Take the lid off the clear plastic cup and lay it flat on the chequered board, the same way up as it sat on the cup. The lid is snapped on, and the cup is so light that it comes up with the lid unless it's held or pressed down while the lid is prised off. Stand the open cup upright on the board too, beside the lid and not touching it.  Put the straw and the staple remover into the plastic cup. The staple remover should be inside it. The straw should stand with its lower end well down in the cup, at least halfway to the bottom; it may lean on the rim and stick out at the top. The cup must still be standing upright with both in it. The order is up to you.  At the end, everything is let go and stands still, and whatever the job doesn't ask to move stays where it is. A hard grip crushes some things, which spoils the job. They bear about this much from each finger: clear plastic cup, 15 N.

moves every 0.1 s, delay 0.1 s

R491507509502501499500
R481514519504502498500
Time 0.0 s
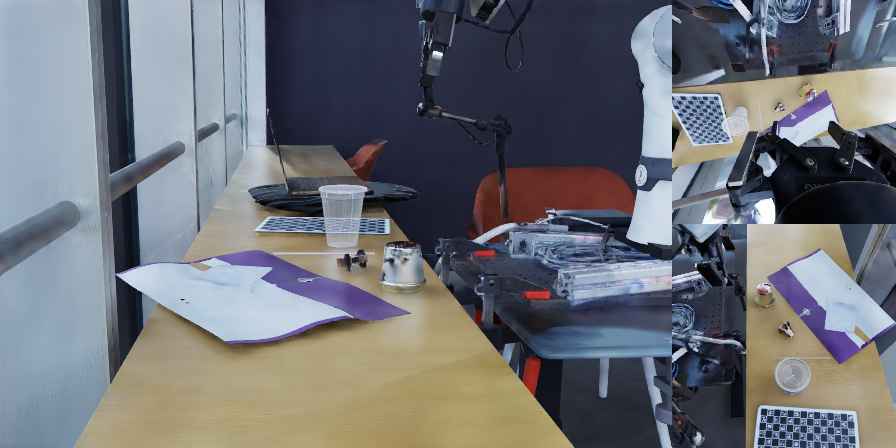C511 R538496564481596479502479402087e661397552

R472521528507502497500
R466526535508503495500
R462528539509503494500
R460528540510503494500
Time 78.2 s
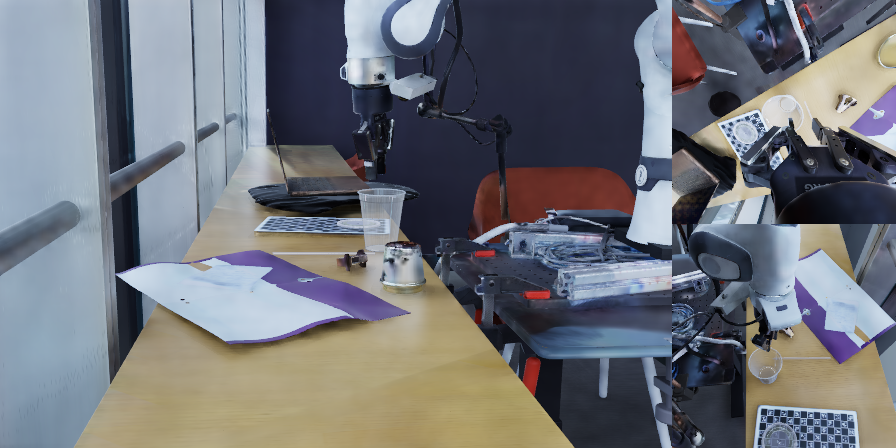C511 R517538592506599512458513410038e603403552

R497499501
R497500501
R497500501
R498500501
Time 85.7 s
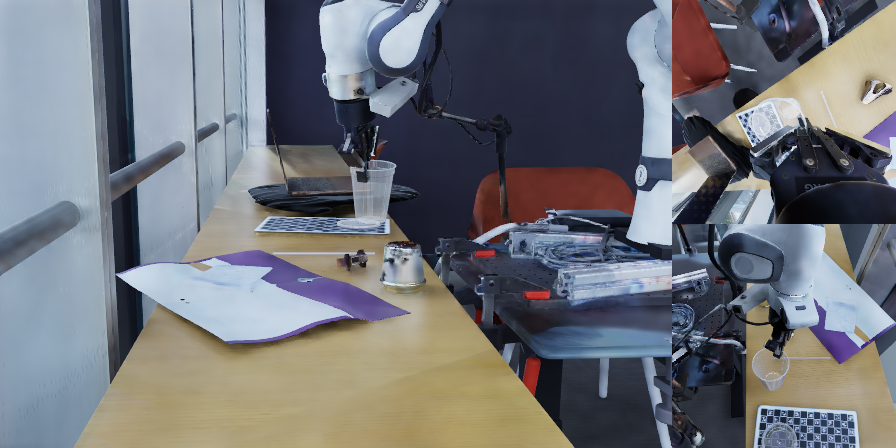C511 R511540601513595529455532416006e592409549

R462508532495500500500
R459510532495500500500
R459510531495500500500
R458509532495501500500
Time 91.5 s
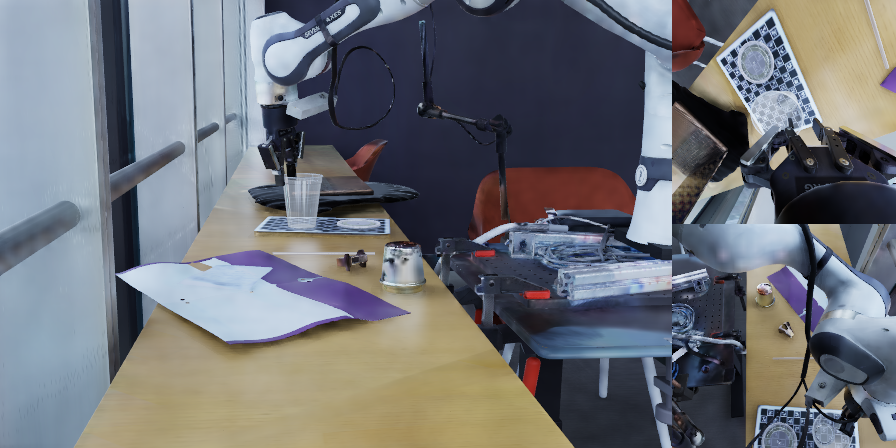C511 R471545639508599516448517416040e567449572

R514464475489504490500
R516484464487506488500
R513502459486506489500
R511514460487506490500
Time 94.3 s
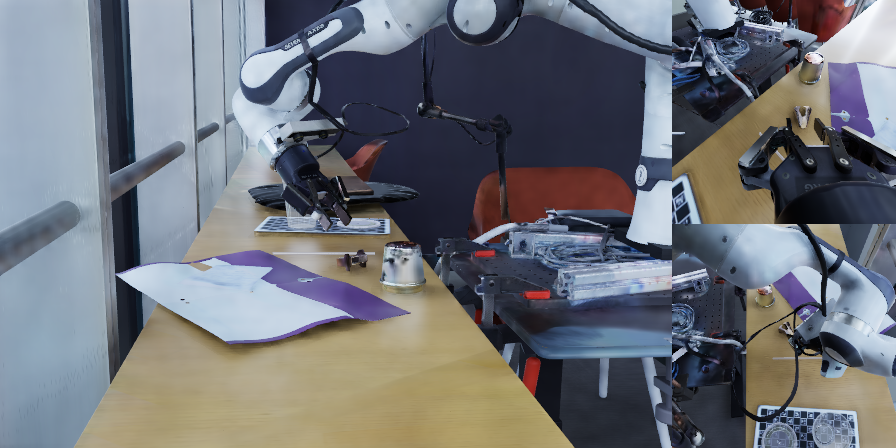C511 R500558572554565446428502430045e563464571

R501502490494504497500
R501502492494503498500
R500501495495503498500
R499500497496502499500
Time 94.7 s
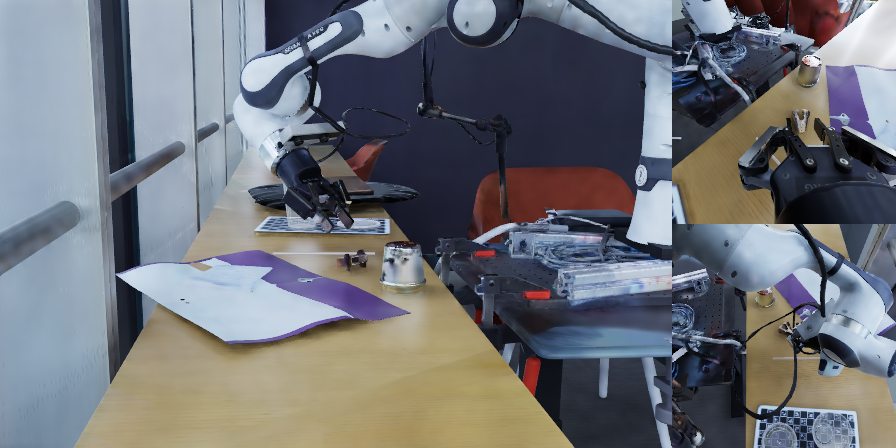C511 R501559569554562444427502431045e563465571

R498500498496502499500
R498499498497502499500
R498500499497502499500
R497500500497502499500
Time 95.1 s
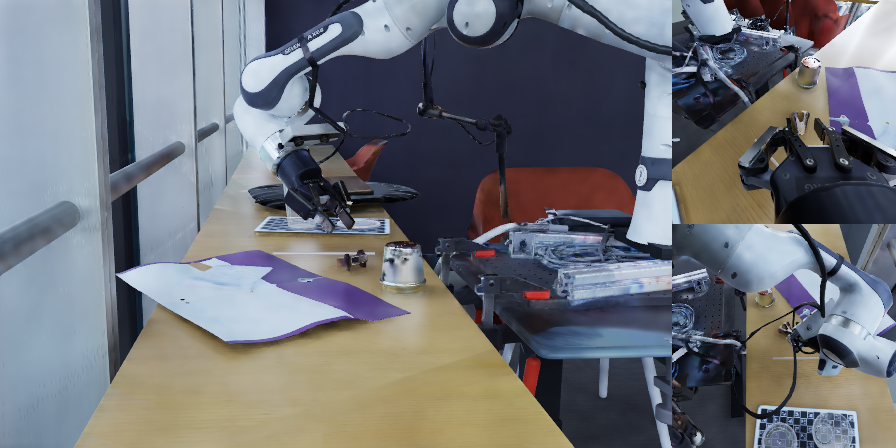C511 R501559568555561443427501431045e563465571

R497501501
R496501501
R497501501
R498501500
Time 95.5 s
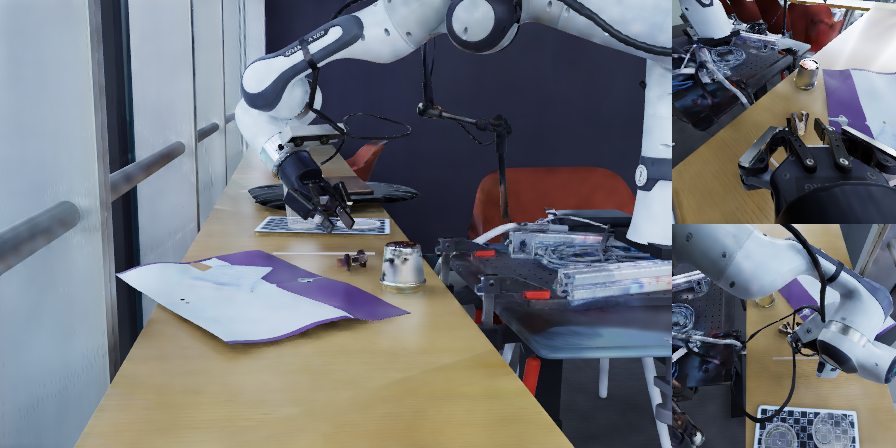C511 R501559569554559440426500433045e563467573

hold
hold
hold
hold
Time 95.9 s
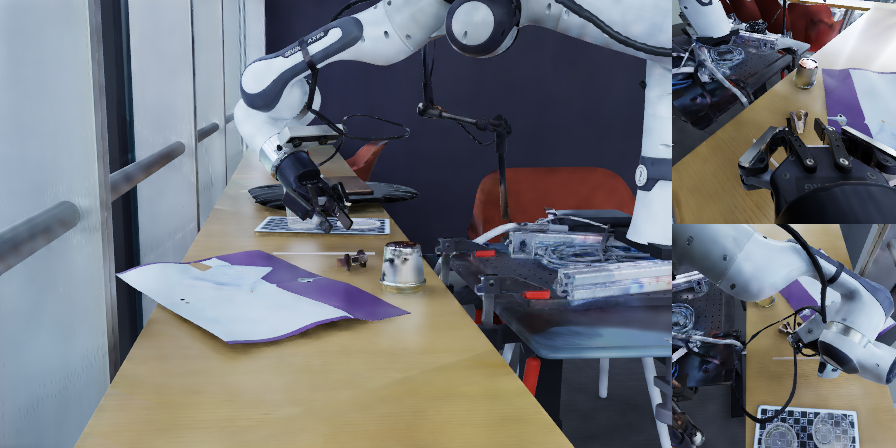C511 R500559569554559440426500433045e563469573

hold
R504511495501498500500
R506523491501497500500
R508533488501496500500
R509541488501495501500
R508538493501496501500
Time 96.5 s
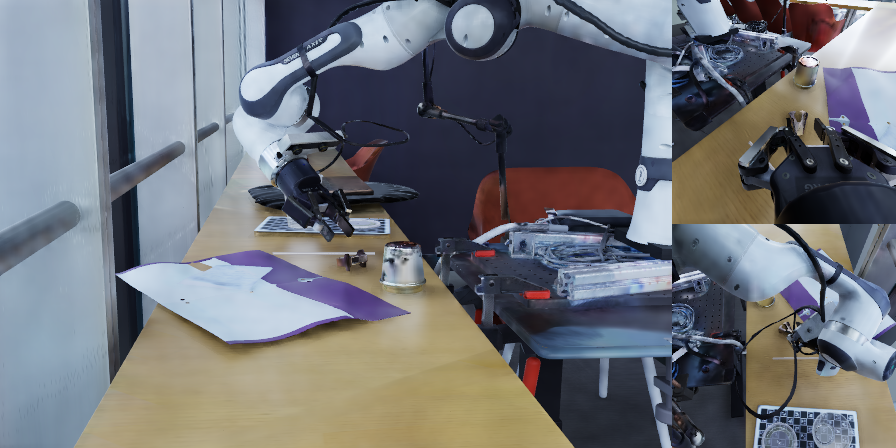C511 R501563566555559441427501432045e562471572

R506531499501496502500
R504520504501497503500
R501511507501497503500
R500505508501497503460
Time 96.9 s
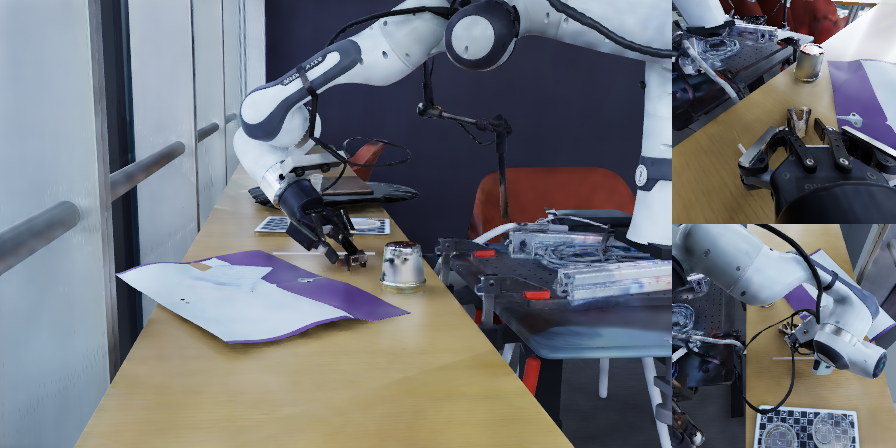C511 R503572563557558441427502431045e562475570

R500504508501497503460
R500504508501497503460
R501504508501497503469
R501505507501497503479
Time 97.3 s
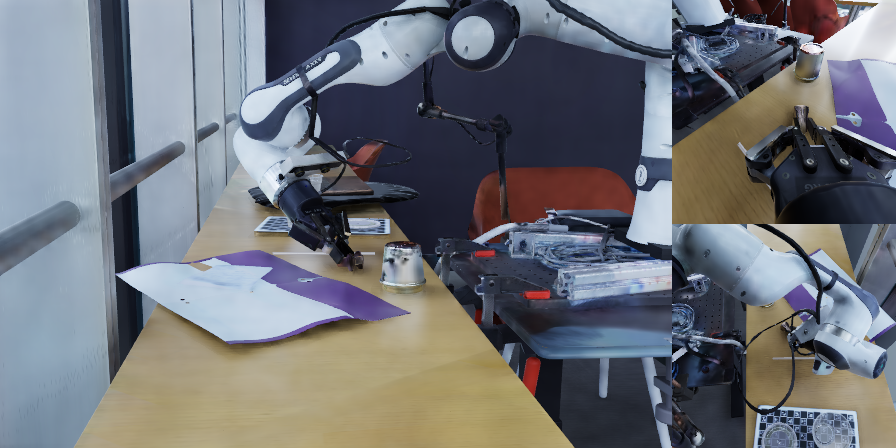C511 R503571563556558442428501431020e562475570

R501505507501498502480
R501505507502499502480
R501505506502499501480
R501505506
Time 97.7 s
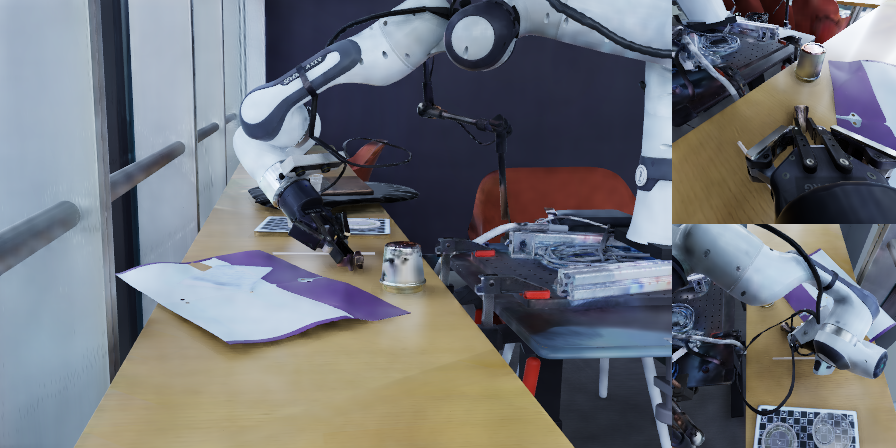C511 R503571563556559442428500430020e562475570

R502505506
R502505505
R502505505
R502495505
R501485505
R502467504
R503450501
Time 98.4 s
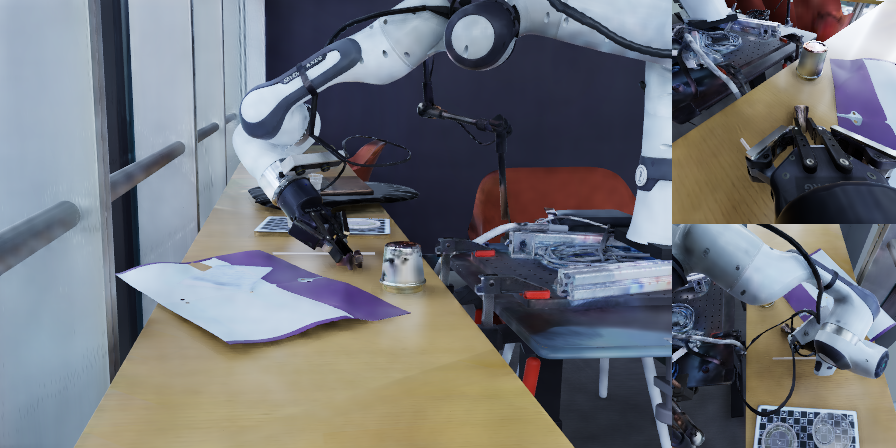C511 R502571565556560443429500430020e562474571

R504454499
R507464497
R511477495
R513487494498500497490
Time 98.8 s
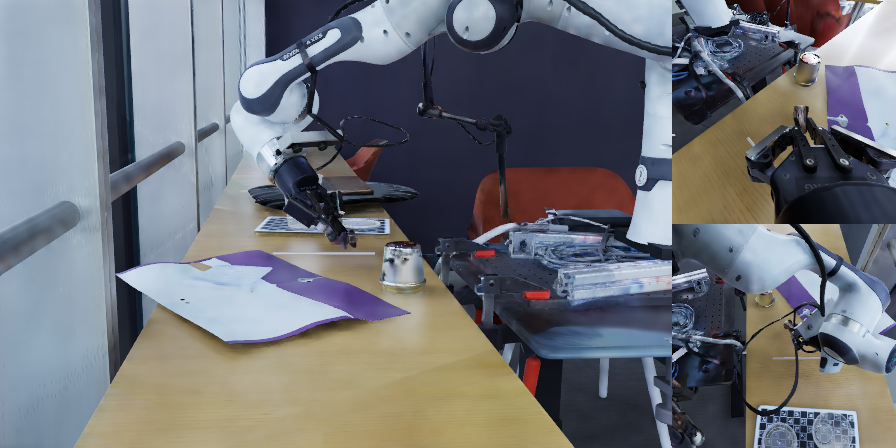C511 R500562566554562444429499430020e562467571

R512492494498500497490
R510492495499500497490
R507491496
R504491497
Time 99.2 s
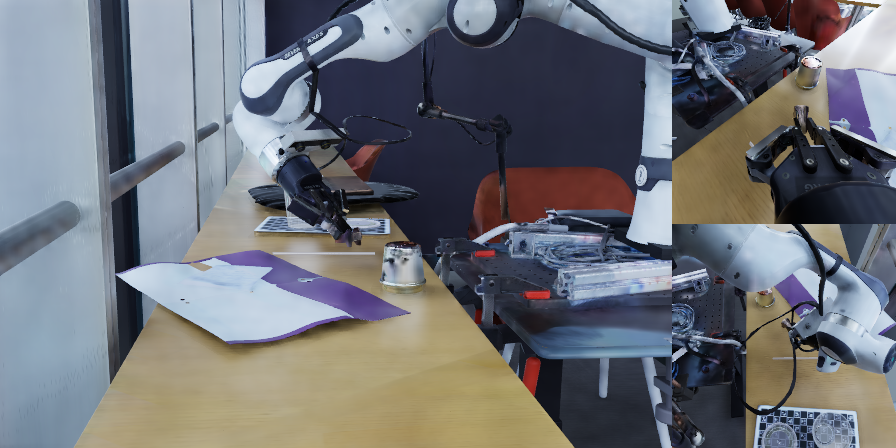C511 R502561565556561443429500430020e562465570

R503493497
R501496498
hold
hold
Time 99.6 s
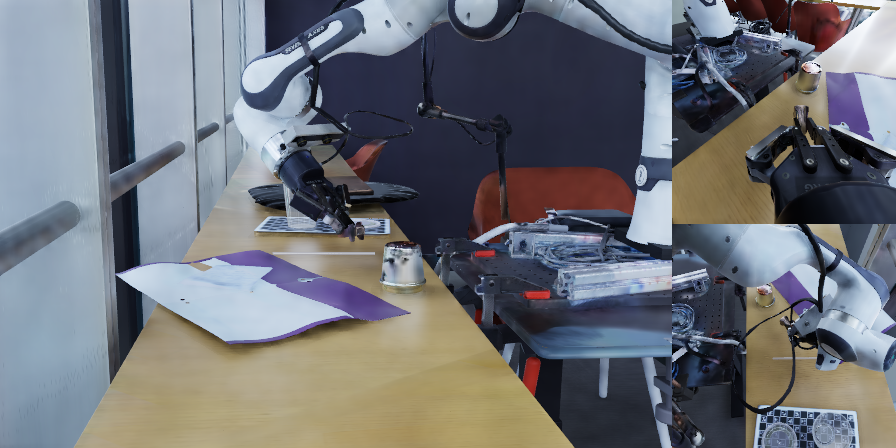C511 R503558565556560443429500430020e563462570

R499503500
R499502500
R498502500
R498502500
R498502500
R498502500
R498502500
R498502500
R498502500
R498502500
R498502500
R497501500
R497501500
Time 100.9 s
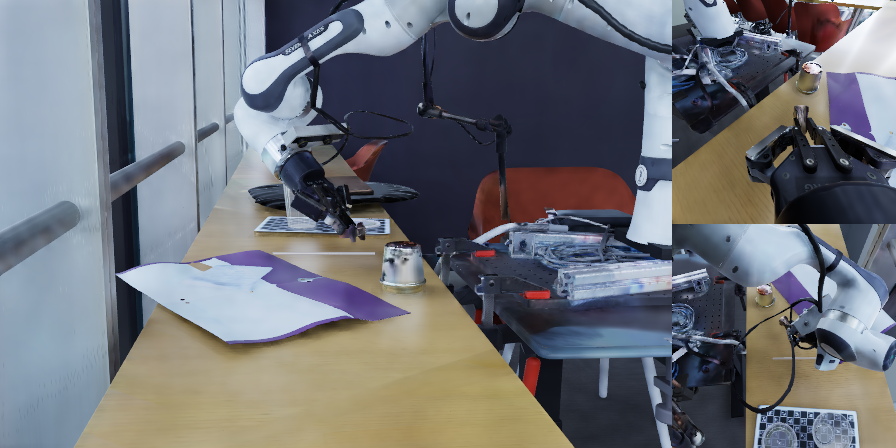C511 R504559565557560444429501429020e563462570

R498500500
hold
hold
hold
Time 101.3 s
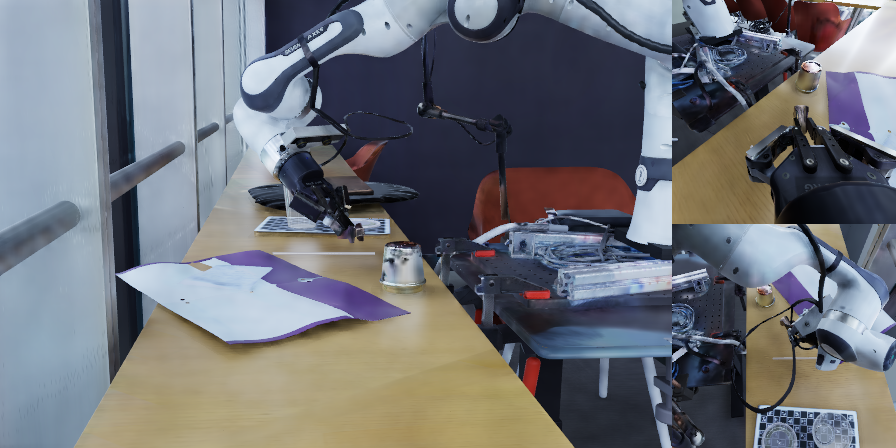C511 R503559565556560443429500430020e563462570

hold
R497485513503497505490
R493471526506495510490
R490466538508493514490
R490465546509492515490
R493469548510491515490
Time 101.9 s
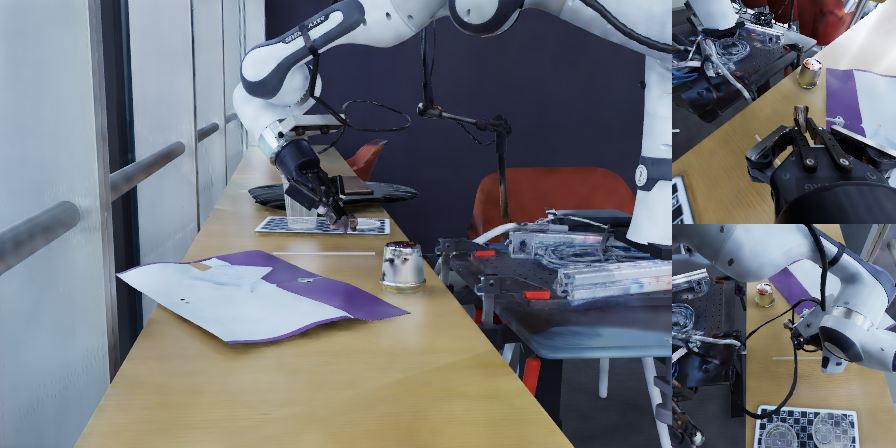C511 R499554571552567447431497428020e563459570

R499481535507492511490
R501485535507492511490
R500487537507492511490
R498485543509491512490
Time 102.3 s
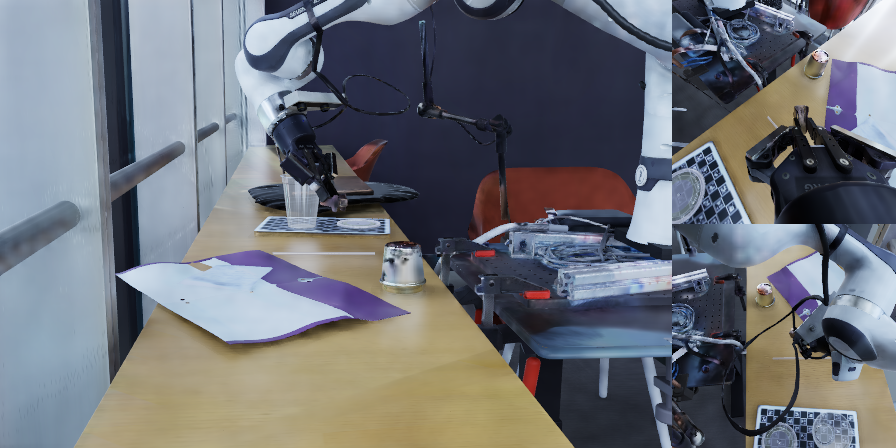C511 R495547583546576455435494424020e565453571

R501486534507492510490
R500483535507492510490
R499482538507492511490
R497481543509491513490
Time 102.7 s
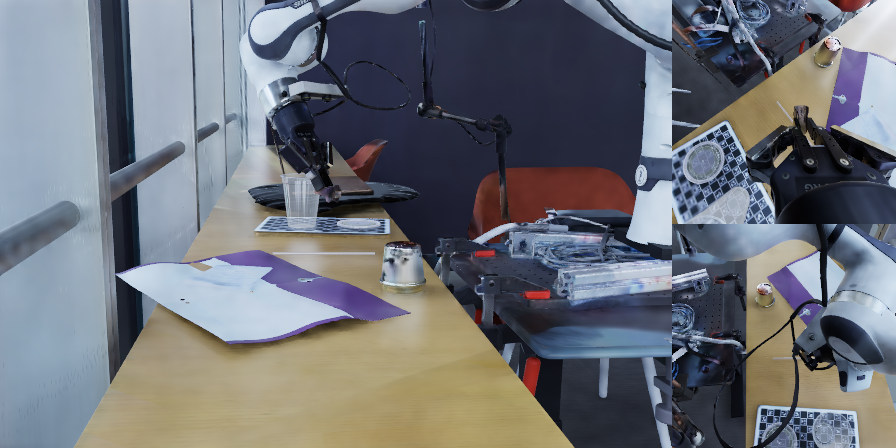C511 R492543593540583462440493421020e567449572

R500484535507492510490
R501483535507492510490
R500483537507492511490
R498482542509491512490
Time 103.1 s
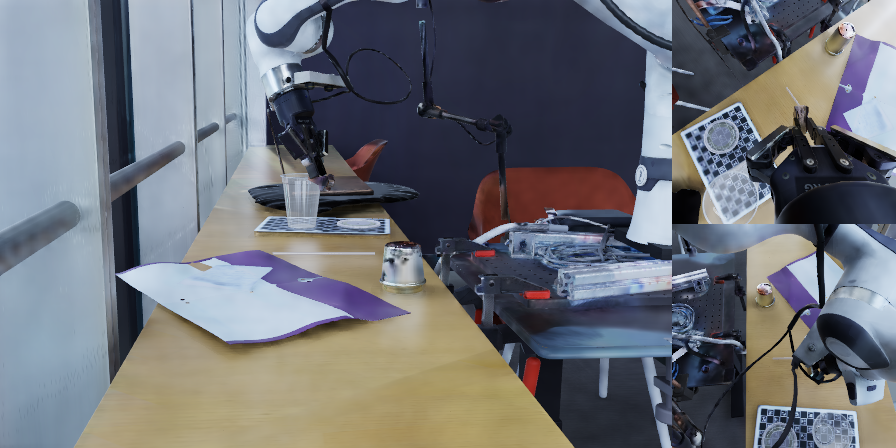C511 R489539604533590469444492417020e569445573

R501484533507492510490
R501483534507492510490
R499482536508491511490
R498481542509490512490
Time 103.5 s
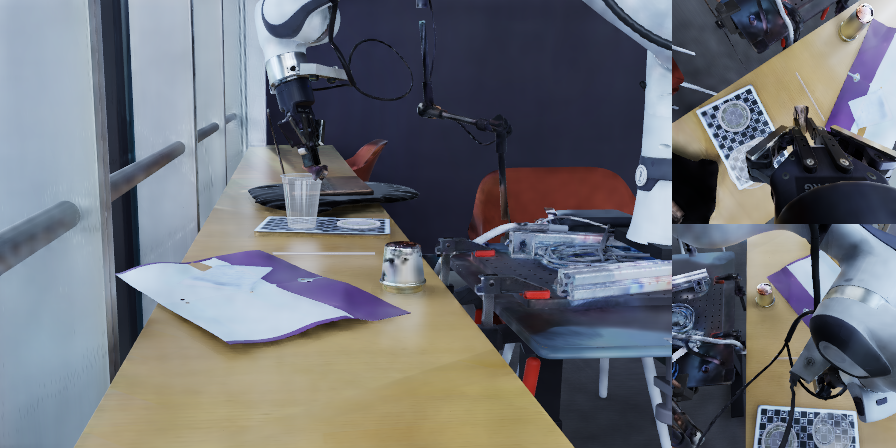C511 R486535615524594477449492414020e571441574

R501484533507491509490
R501483533507492509490
R499482536508491510490
R497481541509490512490
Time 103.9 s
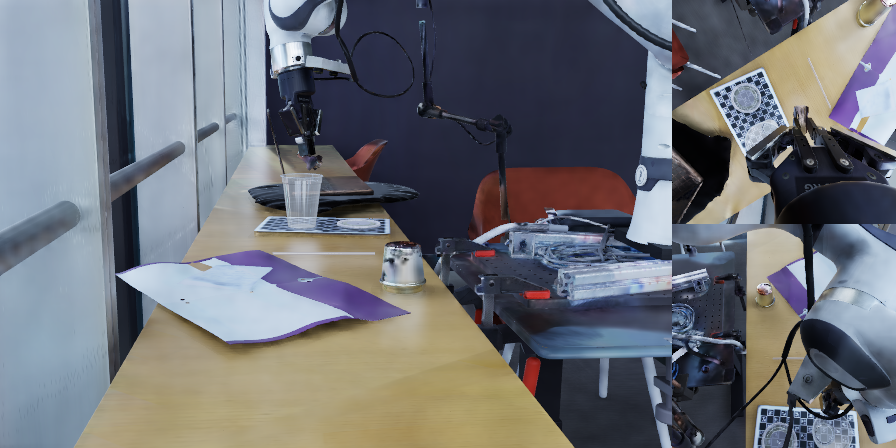C511 R483530626515598484454492411020e573439575

R500484532507492509490
R501485532508492509490
R501486530508491509490
R500488529508491510490
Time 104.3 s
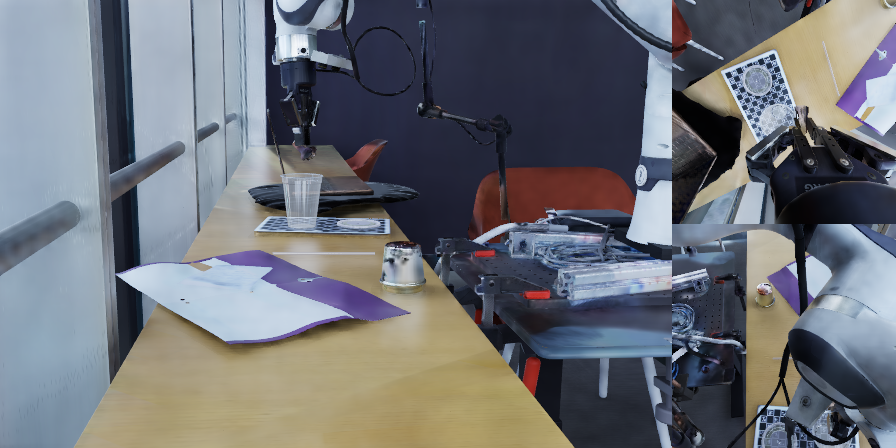C511 R480526637505599490459493409020e575437577

R502488526507492509490
R504491519506493506490
R505497512506493506490
R504502507506493506490
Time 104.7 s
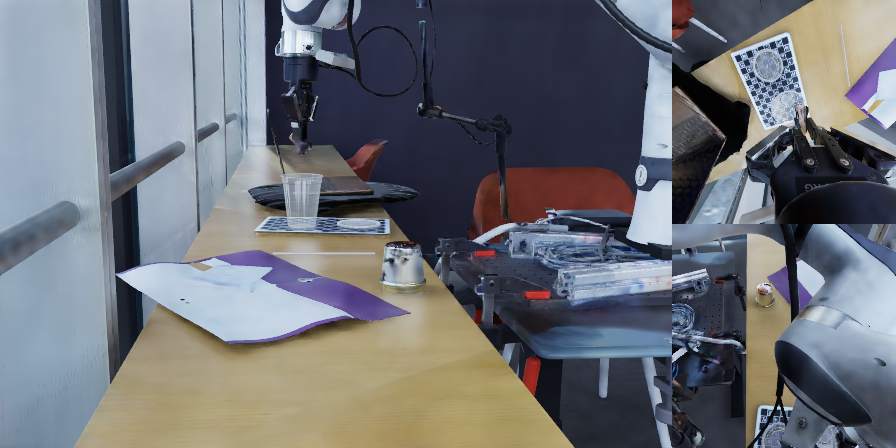C511 R478524645497600496464495407020e576436578

R505506504505493506490
R506506502505493506490
R507505500504493506490
R506504499504493506490
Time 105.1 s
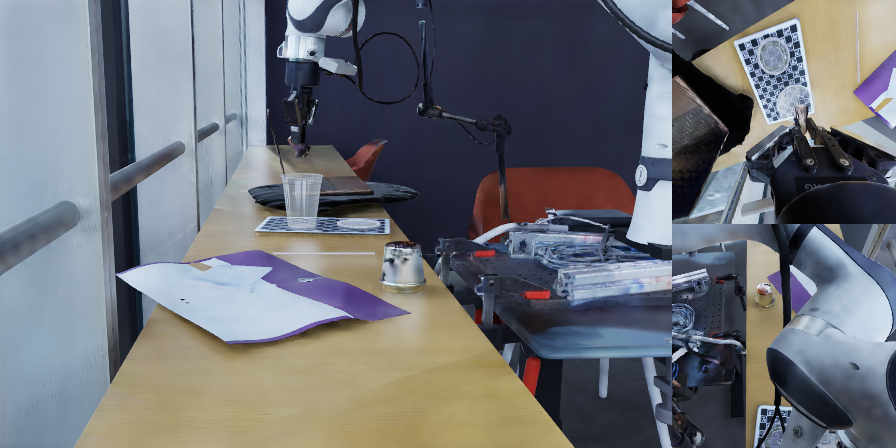C511 R477526648491600501467498406020e577434578

R506503498503494506490
R506501496502494505490
R506498493501495504490
R506496492501495503490
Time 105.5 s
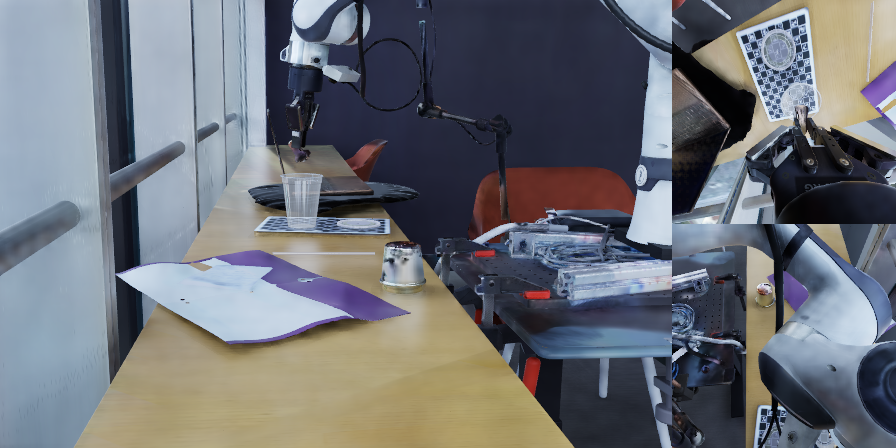C511 R477529650488599504469500405020e578433578

R505495491500496503490
R505495491500496502490
R505495492500496502490
R506497492500497501490
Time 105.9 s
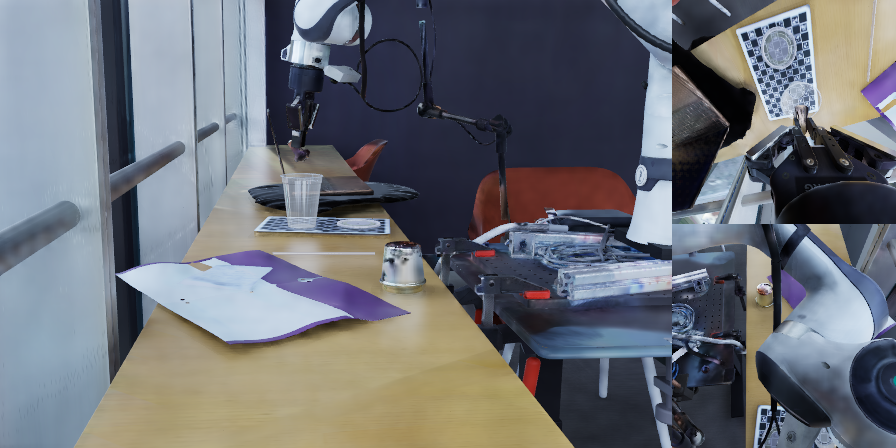C511 R476528650486599504470500404020e579432578

R509502494
R509506495
R508509498
R504508500
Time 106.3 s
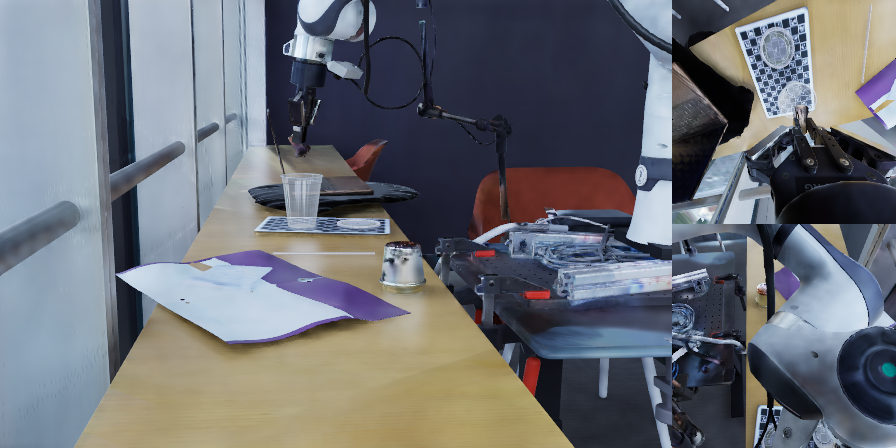C511 R477526648484599504472499404020e581429577

R501505502
R499501503
R498500503
R498499503
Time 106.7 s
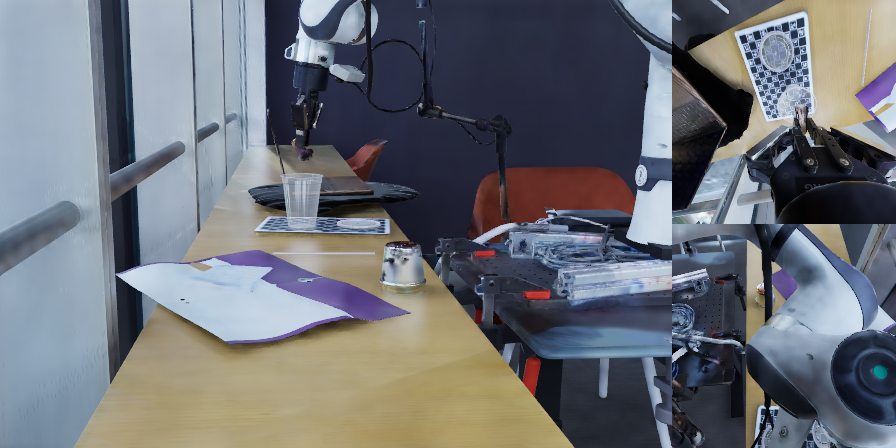C511 R479528648485599503473499404020e581428577

R498499503
R497499502
R497499502
R498500502
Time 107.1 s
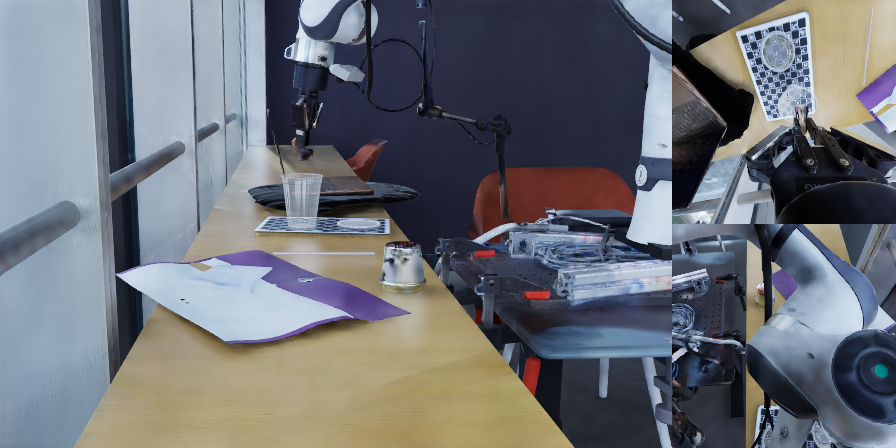C511 R479527648485599504473500404020e581428577

R498501501
R499502501
R499502501
R499502501
R499502501
R500502500
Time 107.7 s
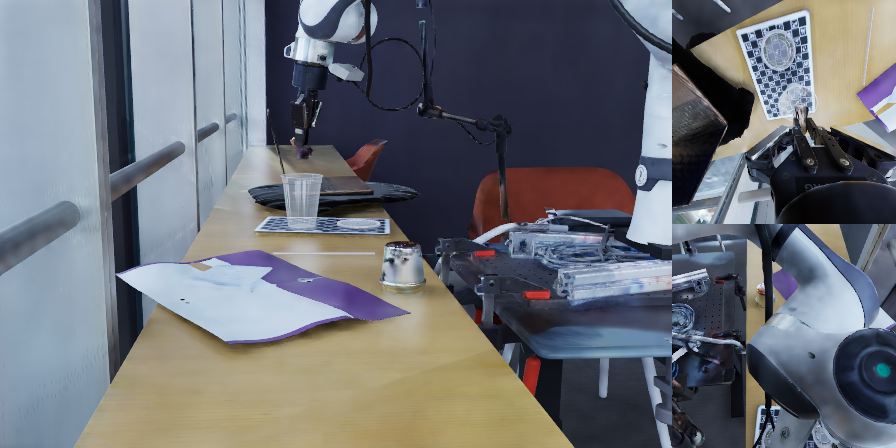C511 R478527648485599504473500404020e581429577

hold
hold
hold
hold
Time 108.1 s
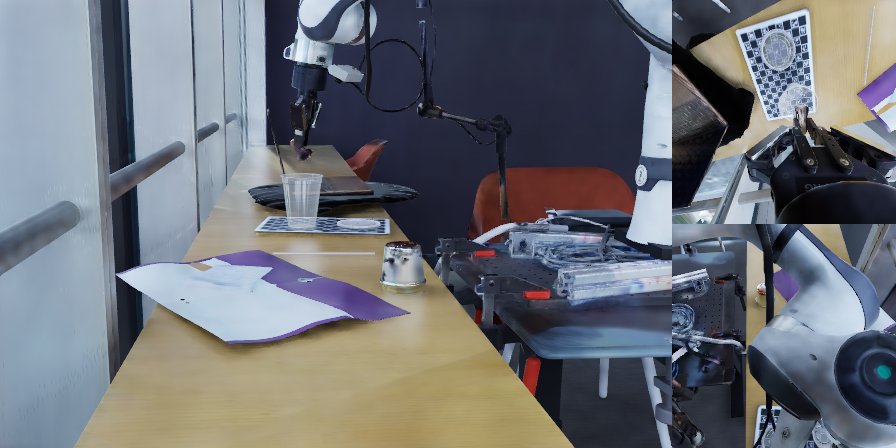C511 R478528648485599504472500404020e580429577

hold
R501514500
R500528500
R500541501
R498547502
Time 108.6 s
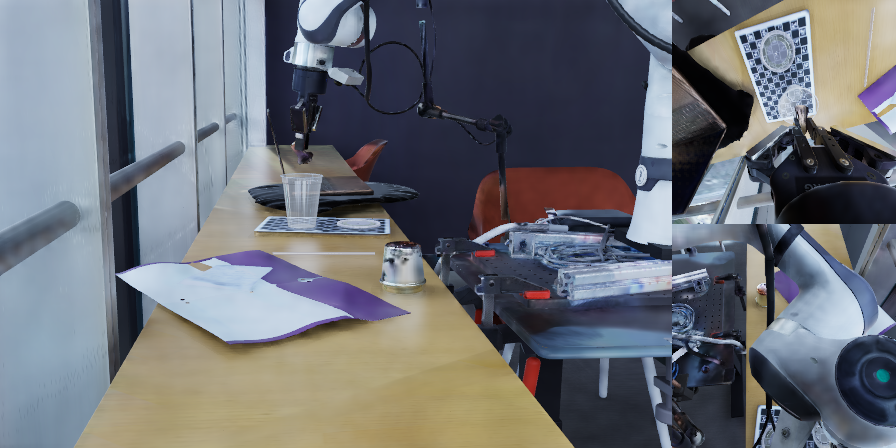C511 R479531648487599504472500404020e580430577

R497536502
R496531501
R495525500500500503490
R494521500500499504490
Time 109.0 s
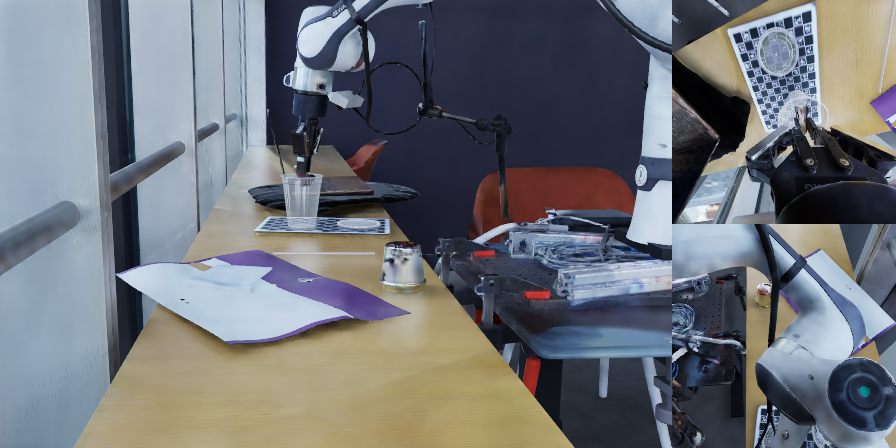C511 R479543648488599504472501404020e577435579

R494516500500500504490
R495514500499500504490
R495513500499499503490
R495511500499499503490
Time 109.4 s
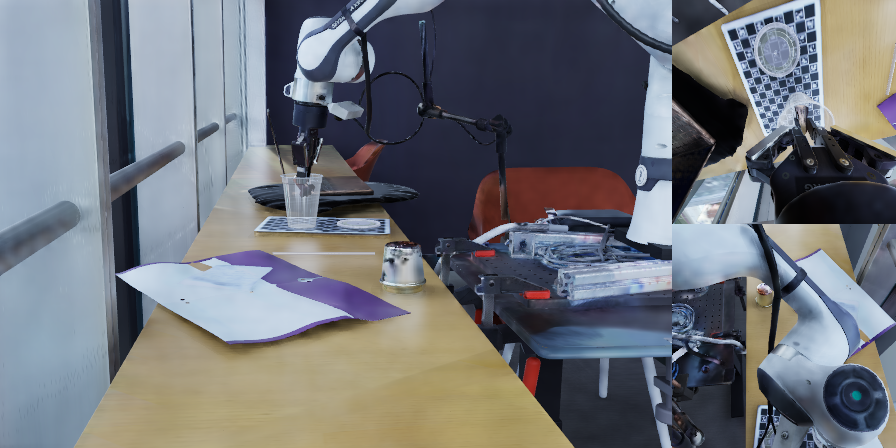C511 R479548648488599504472501404020e576438580

R494508500500499504490
R494508500500499504490
R494508500500499504490
R495509499499499503490
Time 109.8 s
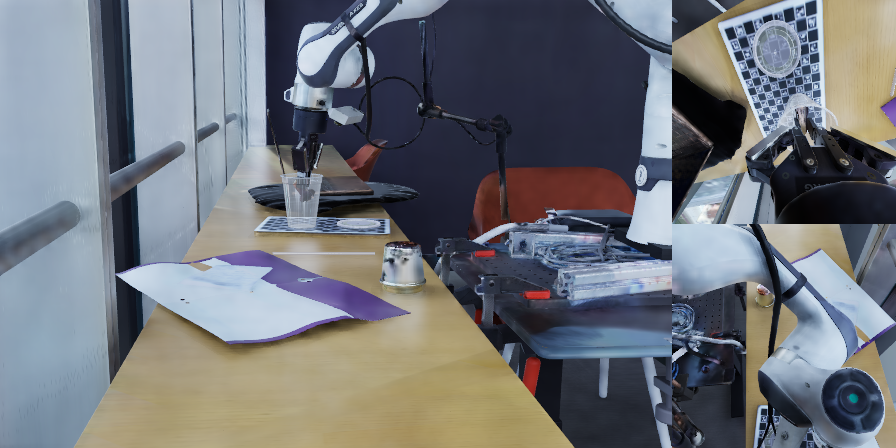C511 R479551649488599504472501404020e575439580

R495510499499499503490
R495507500499499504514
R494505500499499504509
R494502500500499504509
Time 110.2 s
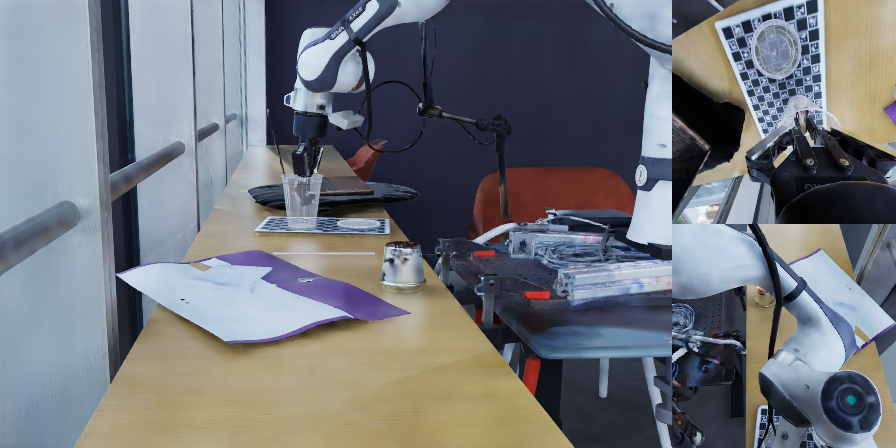C511 R480553648489599504472501404023e575440580

R494501500500499504500
R494500499499499504500
R495501499499499503500
R496501499499499503500
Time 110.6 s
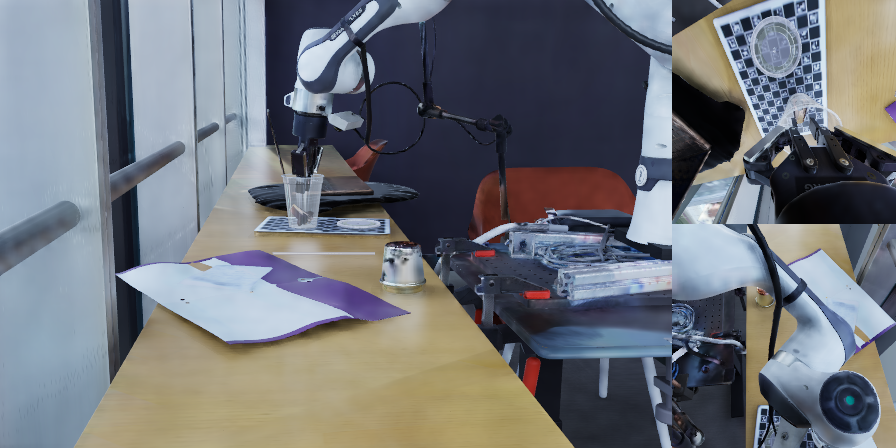C511 R479553649487599504472501404028e575441581

R498501500
hold
hold
hold
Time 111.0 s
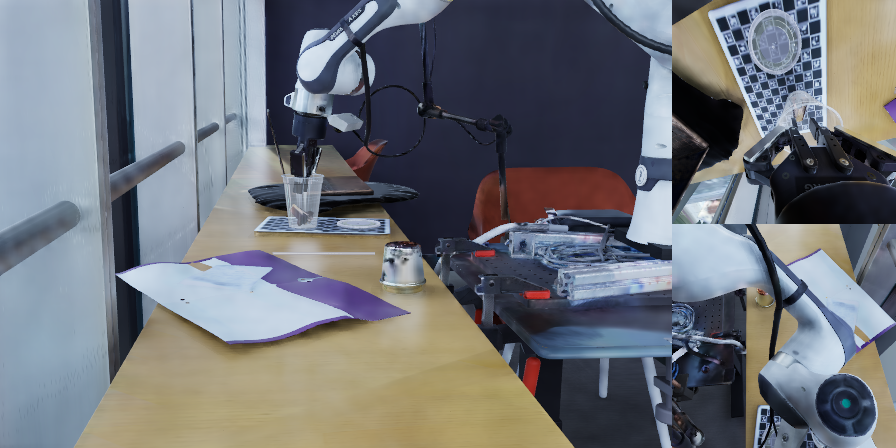C511 R478554649485599504472499404028e575441581

hold
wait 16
R501483499
R500466499
R501445499
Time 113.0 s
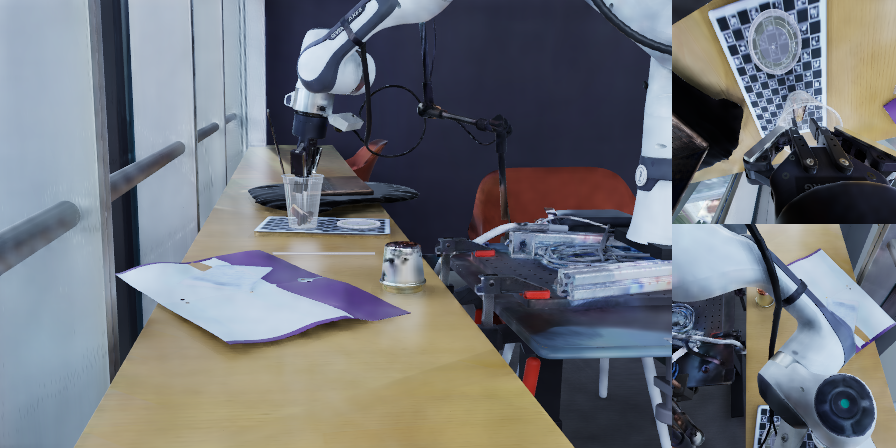C511 R478552649484599504473499404028e575440581

R503430498
R508442483499498492500
R511460471499496486500
R511490461500495483500
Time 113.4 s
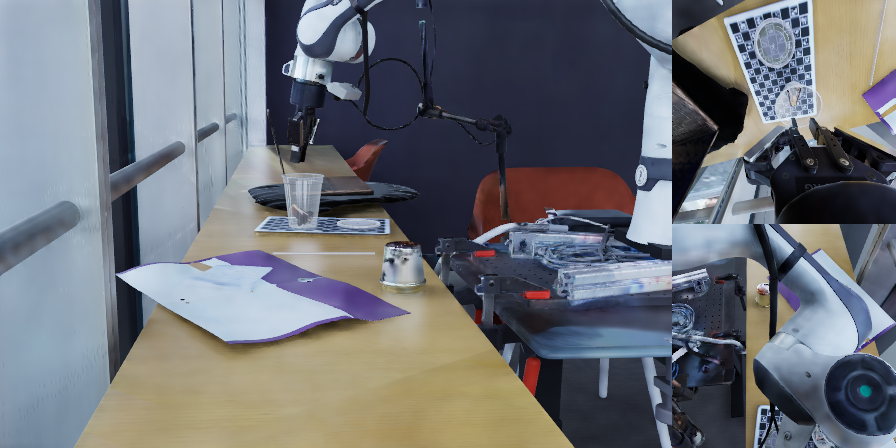C511 R477535647484599502474497403028e578433578

R508512459501495483500
R507525462501496484500
R507524475502498487500
R507525478503498487506
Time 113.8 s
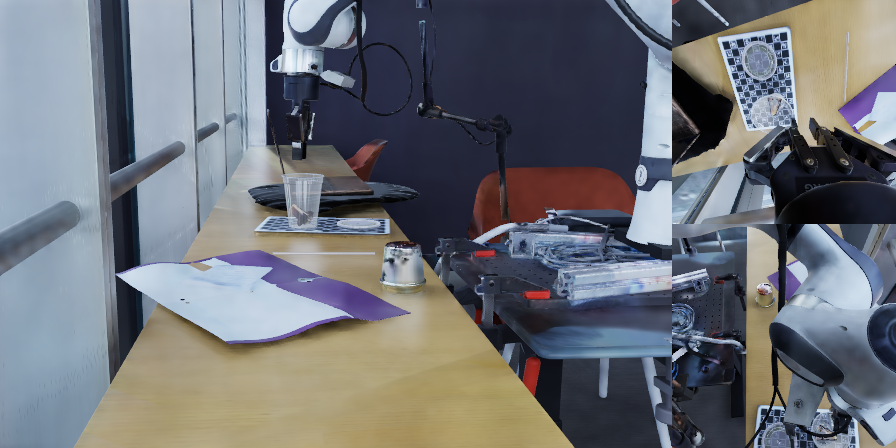C511 R478534631497600498482497402028e577430573

R508526477503498486506
R507527472503497485500
R504522478503498487500
R503523478503498487500
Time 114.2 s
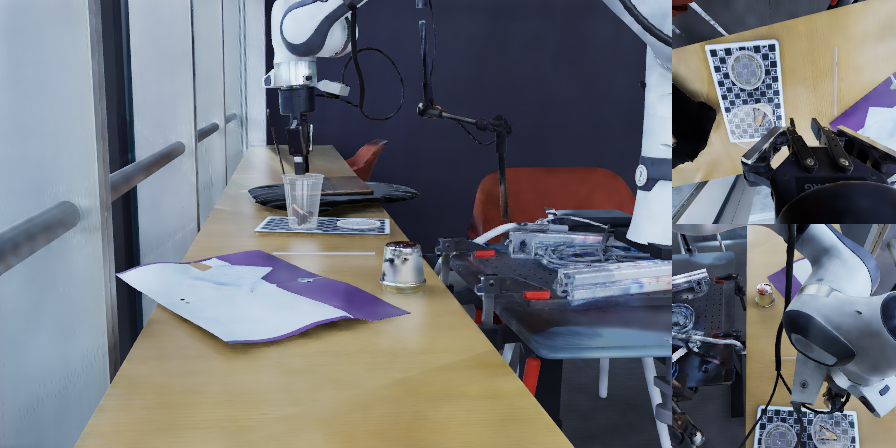C511 R481541621507600496486497401034e575432570

R502523477503498487500
R502525475504497486500
R499521481504498488500
R498523479504498488500
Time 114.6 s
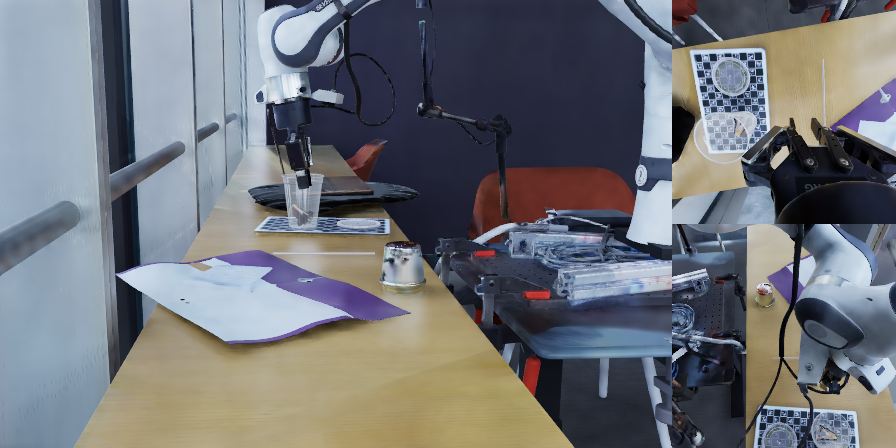C511 R483547610518598495491497400034e572435567

R498523477504498487500
R499525475504497487500
R497522480504498489500
R496521482504498490505
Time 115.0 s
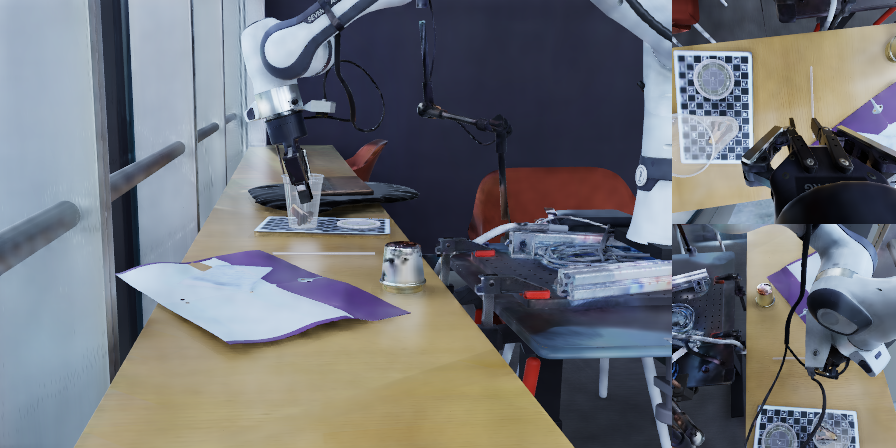C511 R484552600528596495495496400034e568440563

R497518486504498490505
R497516490505499491500
R496514492505499492500
R496513495505500493500
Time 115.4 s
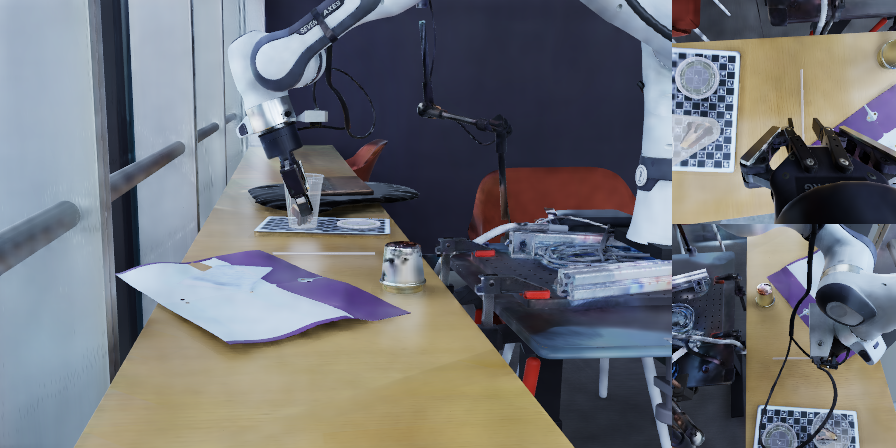C511 R484557593535594495498495400039e565444561

R496511497505500494500
R496510499505500494500
R496509500505500495500
R496509500505500495500
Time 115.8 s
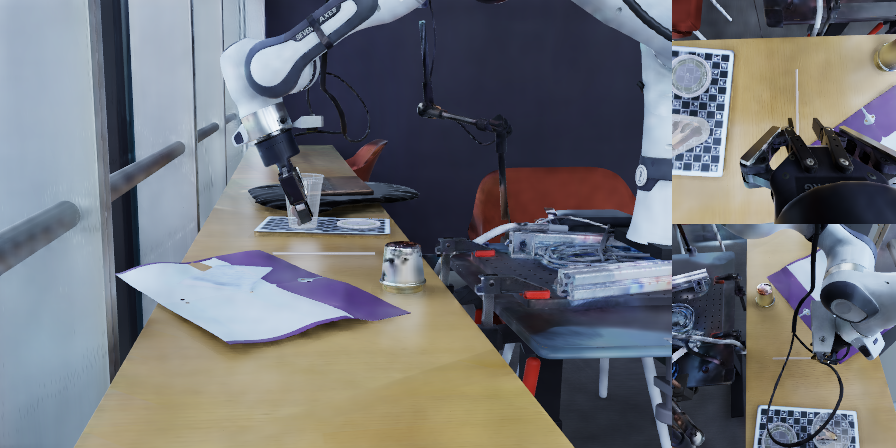C511 R485559589538592495500495400039e564448560

R497509500505500495500
R497508501506501495500
R497506504506501496500
R496505506506501497500
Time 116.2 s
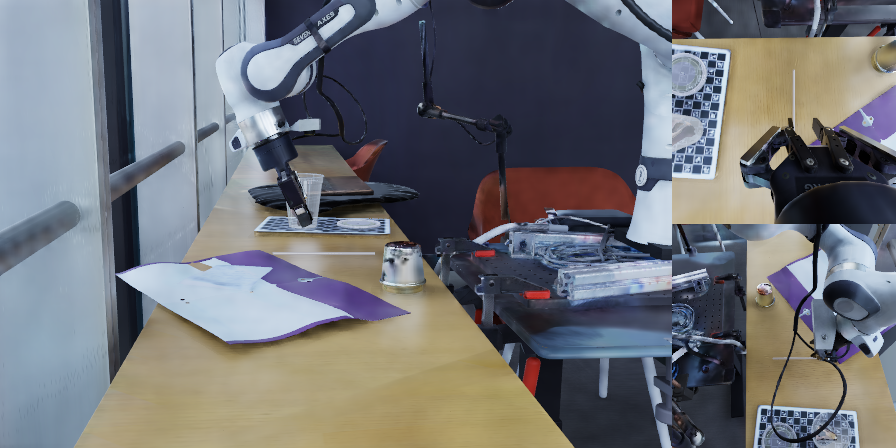C511 R485561587540591496501495400039e563450559

R497504507505501497500
R497503508505502497500
R497503508505502497500
R495503507505501499500
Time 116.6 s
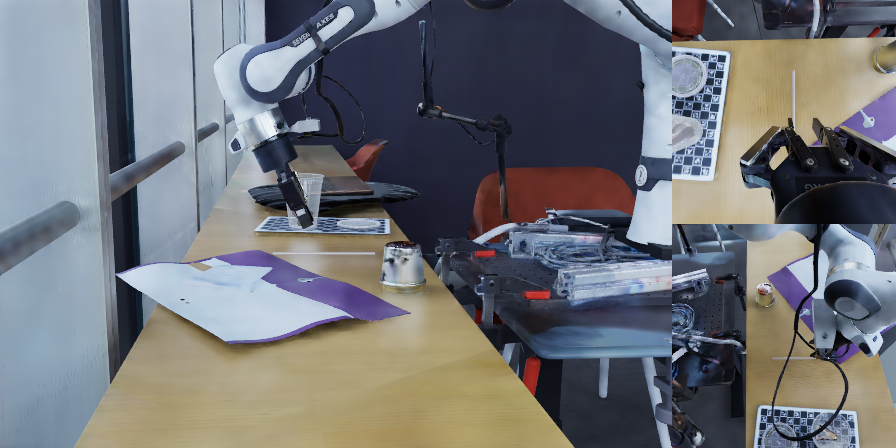C511 R485561587542591497500496400039e563451559

R492501505504501500500
R492498503
R493495501
R495495500
